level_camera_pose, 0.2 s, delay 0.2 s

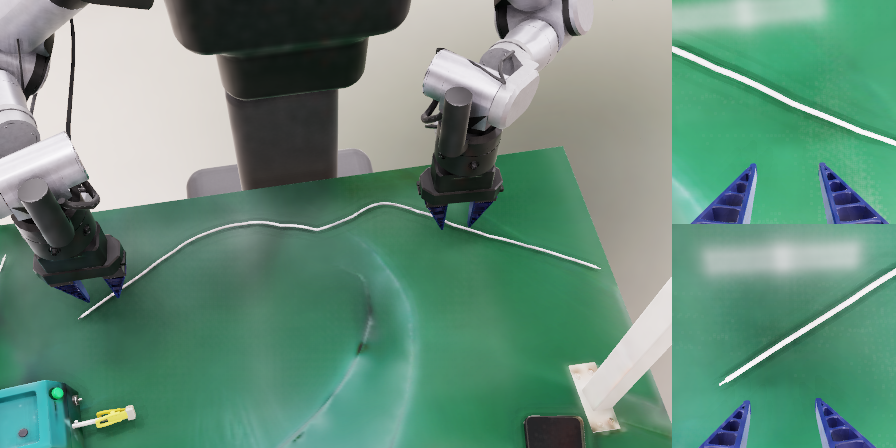R -348 1071 517, 4 100 0, 99 -4 15, 43. L 190 1071 642, 3 100 -7, 99 -2 10, 42. Camera 1123, 0 86 51, 100 0 0
R413768379504600500599496515043 L547768411503600493599498510042

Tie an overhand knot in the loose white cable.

R417770385505600495597494476040 L544770415504599487588503548040
